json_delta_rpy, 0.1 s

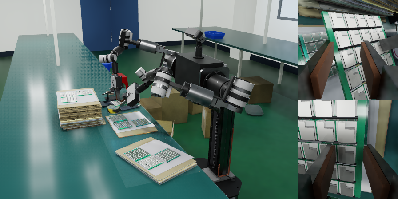R 459 -306 143, 0 23 -97, 4 -97 -23, 25. L 455 -214 148, 48 -62 -63, -24 -78 58, 24. Camera 938 1681 882, -32 -88 -34, -94 34 0

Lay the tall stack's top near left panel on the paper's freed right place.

{"right": {"position": {"x": -4.2, "y": -0.4, "z": -4.5}, "grip": 0.30}, "left": {"position": {"x": -4.5, "y": -0.4, "z": -4.3}, "grip": 0.30}}
